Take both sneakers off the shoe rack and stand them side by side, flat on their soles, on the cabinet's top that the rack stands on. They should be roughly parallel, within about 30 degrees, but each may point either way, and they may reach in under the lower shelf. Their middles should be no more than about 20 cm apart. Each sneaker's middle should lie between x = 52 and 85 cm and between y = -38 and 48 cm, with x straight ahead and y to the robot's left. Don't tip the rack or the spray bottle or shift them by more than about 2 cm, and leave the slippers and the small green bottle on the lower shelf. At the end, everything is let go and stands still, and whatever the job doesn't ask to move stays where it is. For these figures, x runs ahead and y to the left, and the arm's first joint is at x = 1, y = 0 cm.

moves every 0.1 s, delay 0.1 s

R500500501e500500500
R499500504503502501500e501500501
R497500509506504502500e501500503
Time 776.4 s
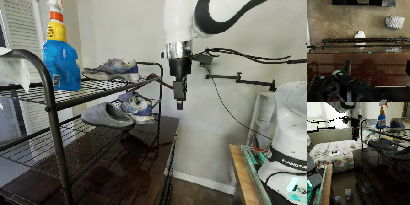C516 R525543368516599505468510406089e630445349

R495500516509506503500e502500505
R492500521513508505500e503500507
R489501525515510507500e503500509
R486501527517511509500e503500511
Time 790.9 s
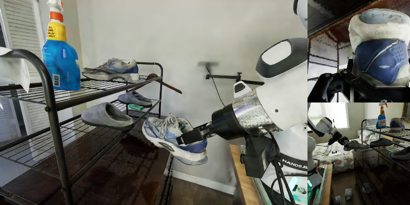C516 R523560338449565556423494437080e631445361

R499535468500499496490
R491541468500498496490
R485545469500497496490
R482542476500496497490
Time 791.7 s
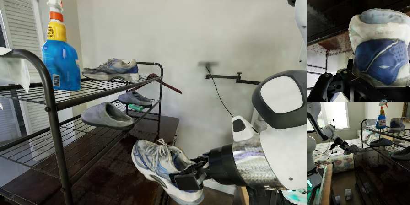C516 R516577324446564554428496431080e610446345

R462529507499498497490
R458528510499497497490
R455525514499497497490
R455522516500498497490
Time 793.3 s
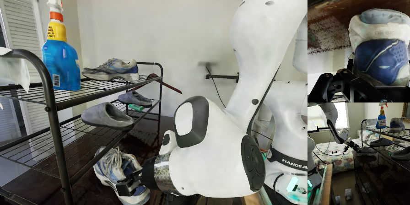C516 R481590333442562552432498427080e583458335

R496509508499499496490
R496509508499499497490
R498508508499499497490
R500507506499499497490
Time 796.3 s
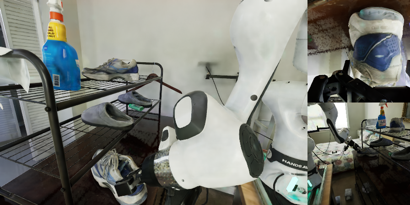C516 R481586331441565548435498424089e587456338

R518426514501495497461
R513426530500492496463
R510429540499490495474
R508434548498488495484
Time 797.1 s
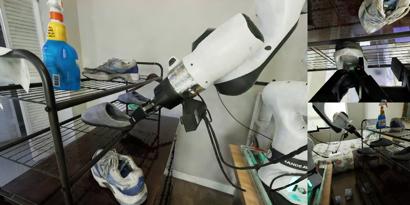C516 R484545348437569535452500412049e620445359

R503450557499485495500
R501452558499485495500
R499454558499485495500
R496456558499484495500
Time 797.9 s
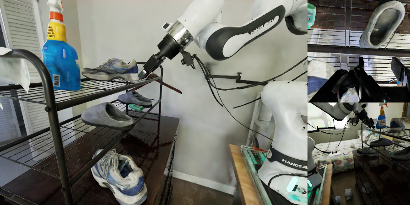C516 R484514388435575511483500401049e641452383

R483457563501484493500
R483461556501486494500
R484466548501487494500
R485471539501489495500
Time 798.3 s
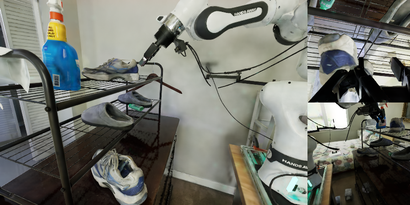C516 R481504406437577502498501400049e640457394

R486475531501491495500
R487477526501493496500
R489479522501494496500
R490481519501495497500
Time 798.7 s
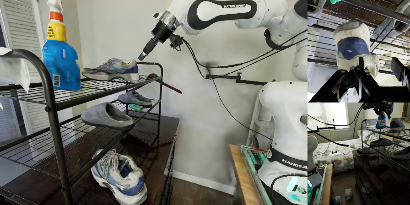C516 R479500414439579498506502400049e636460400

R492483516501496497500
R492484514500497498500
R493485512500497498500
R493485512500497498500
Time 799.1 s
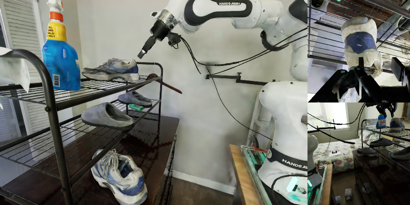C516 R478498417440580496509502400049e634461401

R494485511501497498500
R494484511501498498500
R494486508
R495487506
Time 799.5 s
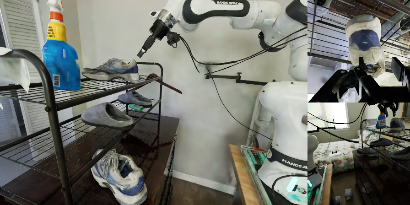C516 R477496420440580495511502401049e633461403

R495489504
R496489503
R496489503
R496489503
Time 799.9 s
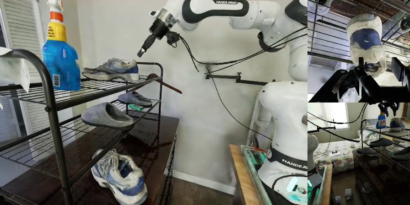C516 R477496420440580495511502401049e632462403

R496490504
R497494504
R498497503
R499500502
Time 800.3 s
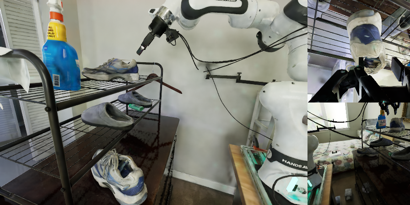C516 R476493421441580494512501401049e631461403

hold
R501502501
R501501501
hold
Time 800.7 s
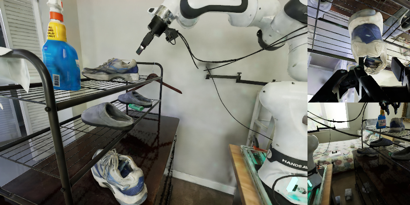C516 R476493421442581495511502401049e630460401

hold
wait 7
R491503491499493500500
R482506484499486500500
R472513479499482500500
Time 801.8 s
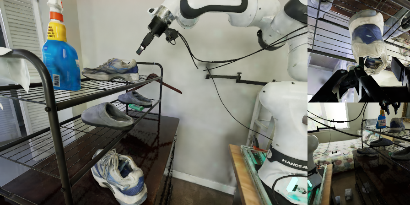C516 R475494420442581493515503401049e628461402

R466518478498481500500
R466523481498485500500
R470523485498489500500
R475521489498492500500
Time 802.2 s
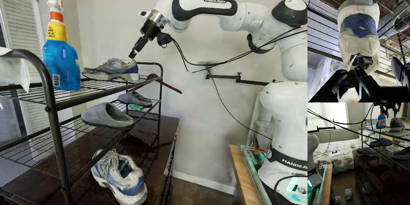C516 R467499414444581485529503404049e621464406

R479517493499495501500
R482514496499497501500
R484512498
R485510499
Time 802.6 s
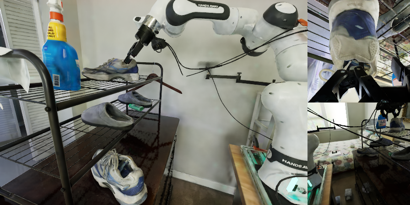C516 R463505411446582481534500406049e616466408

R485509499
R485508500
R485508500
R485509500501500503500
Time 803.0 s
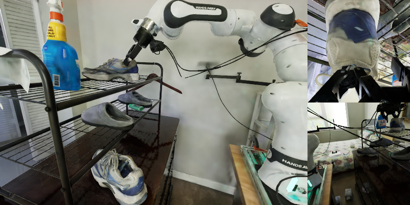C516 R461508411446582480534499406049e614467408

R486507501501500503500
R488505501502500503500
R489504501502500502500
R490503502
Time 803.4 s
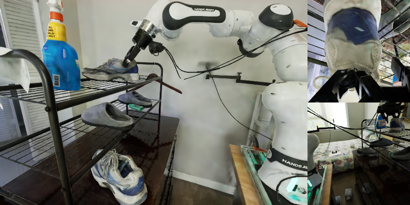C516 R460509410446582479534499406049e613467409

R490503502
R491502503
R492502501
R494501500
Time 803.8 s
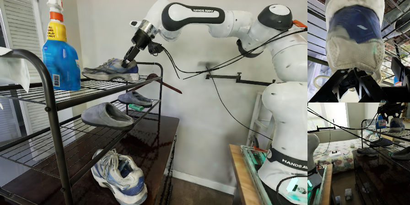C516 R458510411445582481535501406049e613468409

R497500500
hold
hold
hold
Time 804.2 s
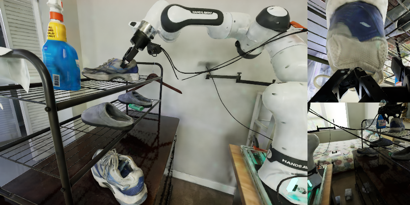C516 R457510411445581481535501406049e612469410

hold
hold
R501499500500500500460
R501499500500500500460
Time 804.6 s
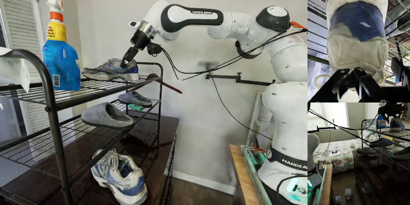C516 R457510411445581481534501406048e612469410

R501499500500500500460
R501500499500500500465
R501500499500500500475
R501500500500500500480
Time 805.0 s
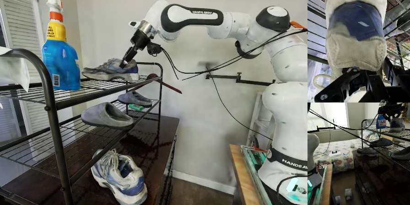C516 R457510411445581481534501406021e612469410

R501500500500500500480
R501500500500500500480
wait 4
R501494500
R502489500
R506481502500500501490
R509475503500500502490
R518471506
R525472508
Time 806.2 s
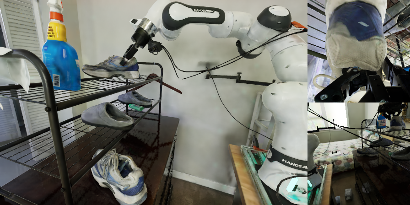C516 R458506411443580481534502406021e613468410

R521480505
R515489501
R508496496498498499490
R504499493498497499490
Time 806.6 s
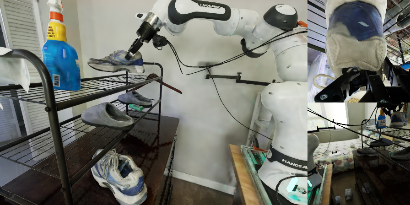C516 R463500415442580483532503405021e618467409

R503499493498497499490
R503498494498497500490
R502497495498498500490
R501497496
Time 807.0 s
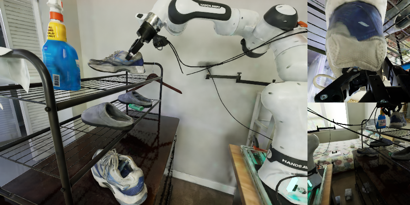C516 R464500414443580482533502406021e618467410

R501498498
hold
hold
R500499502
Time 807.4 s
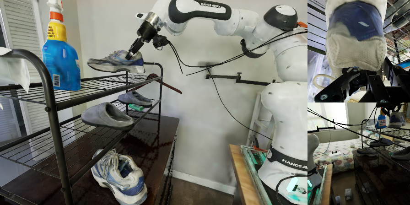C516 R464500413443580480534501406021e618468410

hold
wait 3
R511498492500503500490
R522498483500505500490
R532499474500508499490
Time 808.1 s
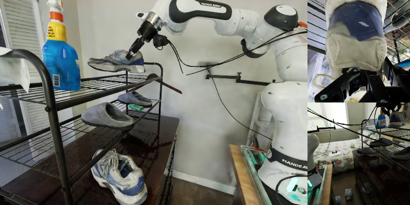C516 R466498412443580480534501406021e621467409

R538502469500511499490
R534506472501512499490
R533508473502513500490
R532509474503513501490
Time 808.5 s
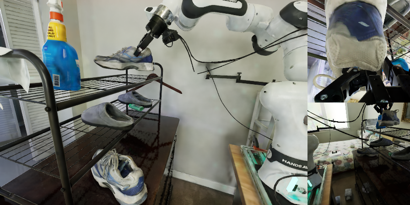C516 R477496402443581483527499404021e632464405

R533509473503513501490
R523509481503511502490
R524508480502511502490
R526507478501511503490
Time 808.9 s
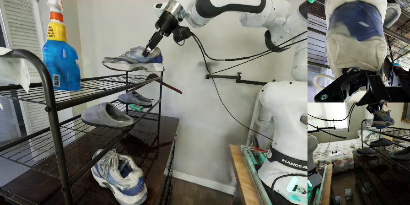C516 R486497395443582490518500402021e642462400

R531505474501512503490
R524504480501509504490
R526504479500510504490
R529505478500511503490
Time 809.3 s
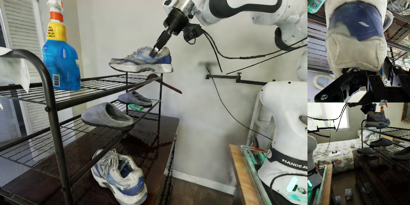C516 R495497388443582495510501400021e650461396

R534506473500512503490
R527506480501509503490
R529508480501510502490
R532509479501511502490
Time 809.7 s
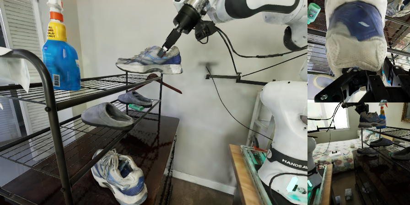C516 R502497380442582499501500400021e658463392

R536510475501513502490
R529509482501511502490
R530512482502512502490
R531516482501513501490
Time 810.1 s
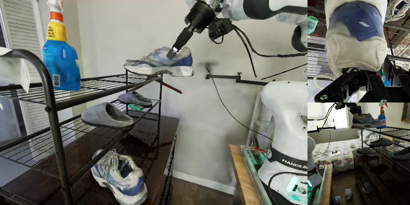C516 R511499372443582504492500400021e665465389

R533518478502514501490
R532524476502516501490
R529529477502517501490
R523527484502515501490
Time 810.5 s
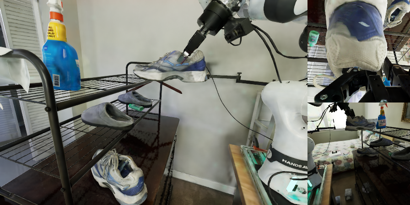C516 R520504362445583512480500402021e670466385

R516533487501515501490
R512538489501515502490
R508538491501514502490
R503542493502514502490
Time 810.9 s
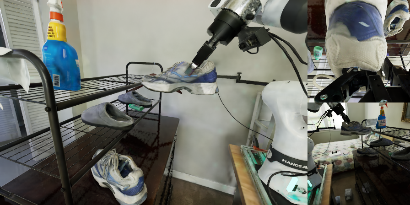C516 R524512357448584517469500405021e672466382

R496545494502513502490
R492548494502513503490
R491537497502510503490
R489539498501510503490
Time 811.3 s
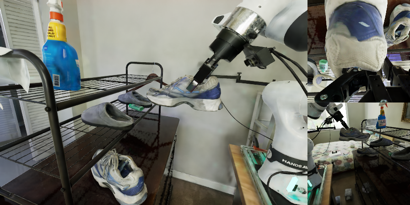C516 R526526353452584524457502410021e670463377

R488540499501510503490
R487546500501510503490
R489537500501508502490e474481486
R488540501501507502490e469479485
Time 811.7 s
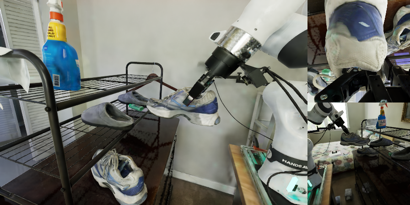C516 R524535352454584528450501413021e665458372

R486542502501507502490
R485548502500508502490
R489539503500506502490
R488541504500506502490
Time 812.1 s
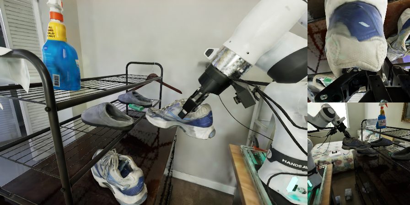C516 R521546352456584532444502417021e656452368

R486542506501506502490
R484546507501506502490
R487538505500504502490
R483538506500504502490
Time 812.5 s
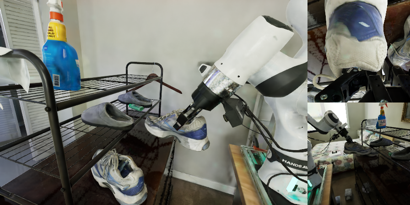C516 R519559354458584535439503421021e643447362

R478538508500504502490
R475542510500505502490
R479535507499503502490
R475535507499503501490
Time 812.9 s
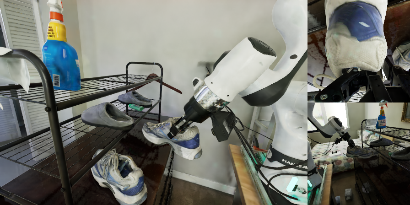C516 R514568357458583538436503423021e630445358

R470534509499502502490
R466533510499502502490
R461533511499502502490
R457532512499502502490
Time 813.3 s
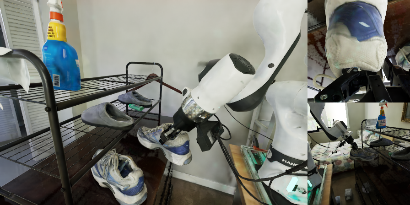C516 R507575359458582540434503425021e617445356

R458528511
R460525510
R464521509499500502490
R469518509
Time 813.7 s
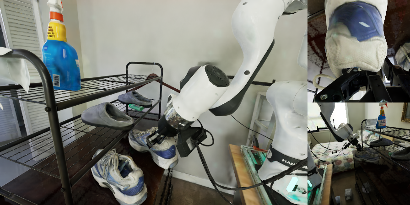C516 R494582362459581541433503426021e601448355

R478514507
R483513507
R487511506
R489510506
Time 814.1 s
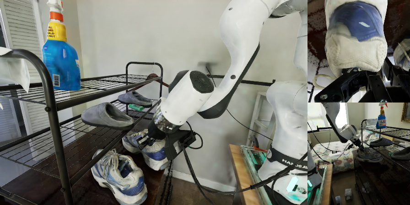C516 R487584364458581542432503426021e593451354

R490509506
R491509506499500502490
R493510506
R494511506
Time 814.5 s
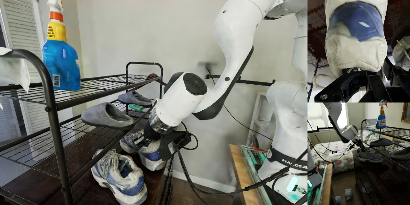C516 R485585364458581542432503427021e590452354

R496510506
R498508506
R500506505
R501505504
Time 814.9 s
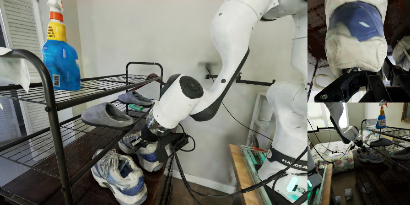C516 R483587365458580542432503427021e588453354

R502504504
R502504503
R502503502
R502501500499500500528
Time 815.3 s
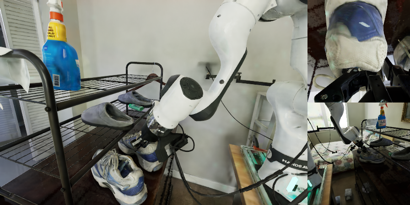C516 R483588366457580541432502426021e587454355

R502500499500500500528
R502500499500500500528
R502500499500500500519
R502500499500500500510
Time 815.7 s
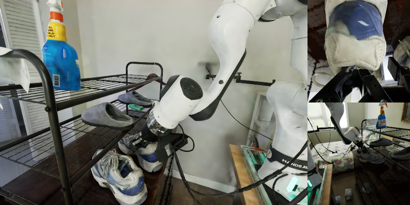C516 R482588366457580541432501426044e587454355

R503500499
R503500499
R503500499
R503500499
R503500499
R503500499
R502500499
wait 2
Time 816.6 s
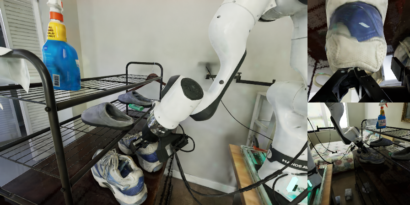C516 R483588366457580541432501426049e587453355

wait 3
R506489495
R512478490
R519461484
R526448480
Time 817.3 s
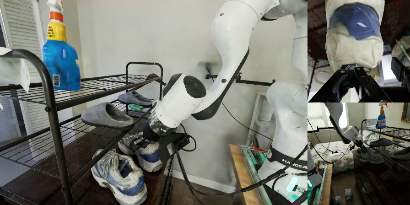C516 R484586364456580540433500426049e591452354

R529438481501501498540
R532433483502501498540
R531437488502500498537
R529444491502500497528
